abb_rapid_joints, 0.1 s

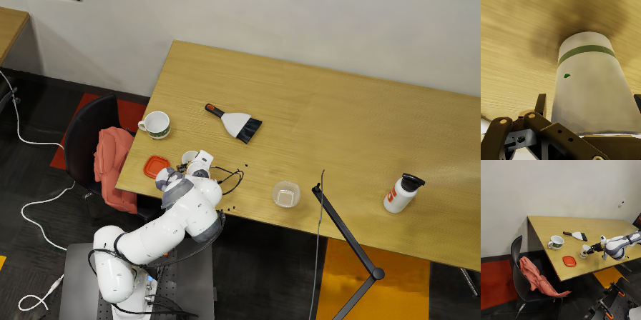R joints -78 53 40 -133 -17 195 -50, 537 -237 67, 59 14 -80, -18 98 4, 87. Camera -403 -391 1928, 45 -3 -89, -7 -100 0
MoveAbsJ [-78.0,52.8,39.8,-133.5,-17.3,195.4,-49.6], vmax, fine, tool0;
g_MoveTo 87.3;

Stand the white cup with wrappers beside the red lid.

MoveAbsJ [-79.3,55.7,39.8,-133.1,-19.9,198.9,-51.6], vmax, fine, tool0;
g_MoveTo 87.6;
